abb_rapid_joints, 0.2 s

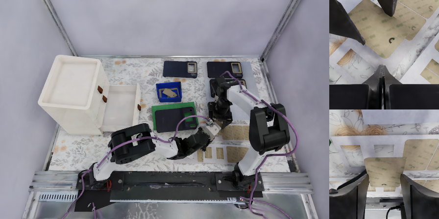R joints 14 99 67 -59 0 16, 254 -231 57, -1 0 -100, -4 -100 0, 51. L joints -73 123 64 33 -19 -11, 207 -193 21, 57 -71 -41, -79 -62 -2, 0. Camera -182 7 951, 51 2 -86, 1 -100 -1
T_ROB_R: MoveAbsJ [13.9,98.8,67.3,-59.4,-0.2,16.2], vmax, fine, tool0;
T_ROB_R: g_MoveTo 50.9;
T_ROB_L: MoveAbsJ [-73.3,123.1,63.6,32.6,-19.2,-10.5], vmax, fine, tool0;
T_ROB_L: g_MoveTo 0.0;

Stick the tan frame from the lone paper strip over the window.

T_ROB_R: MoveAbsJ [13.9,98.0,69.3,-62.7,0.0,16.2], vmax, fine, tool0;
T_ROB_R: g_MoveTo 44.9;
T_ROB_L: MoveAbsJ [-73.3,118.1,63.1,29.8,-18.9,-10.4], vmax, fine, tool0;
